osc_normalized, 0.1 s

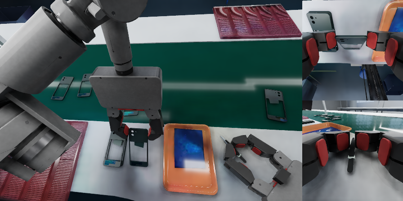R 401 -122 22, 70 69 -21, 70 -72 -1, 2. L 393 221 86, -27 0 -96, -5 -100 2, 54. Camera 250 113 615, 48 13 -87, 9 -99 -10

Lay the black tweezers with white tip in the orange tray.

[0.000, 0.000, -0.005, 0.000, 0.000, 0.000, 1.00, 0.036, -0.002, -0.067, -0.001, -0.032, -0.001, 0.18]
